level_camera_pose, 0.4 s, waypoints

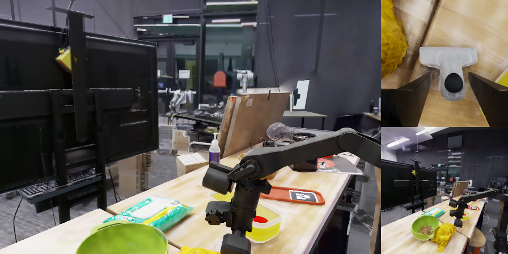R 113 415 584, -13 98 18, 26 -14 96, 58. Camera 432, 0 18 98, 100 -1 0
R528604396487598518526486596058

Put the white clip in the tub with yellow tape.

R528604396487598518526486596000
